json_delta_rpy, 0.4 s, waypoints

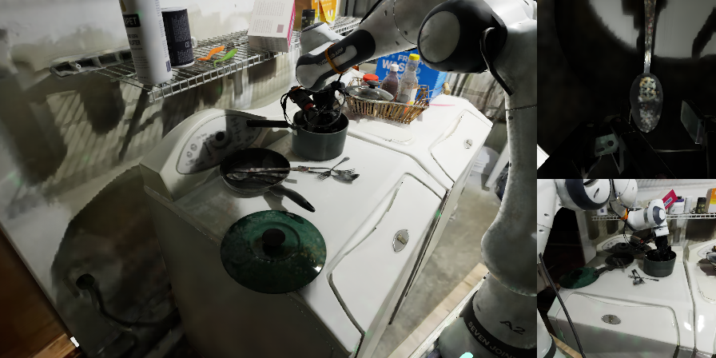R 653 -227 62, -10 -28 -96, 94 -34 0, 47. Camera 14 523 541, 65 -49 -58, -60 -80 1

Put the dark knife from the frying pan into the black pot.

{"arm": {"position": {"x": -7.3, "y": 44.1, "z": 113.2}, "rotation": {"roll": 2.0, "pitch": -0.9, "yaw": -3.4}}}
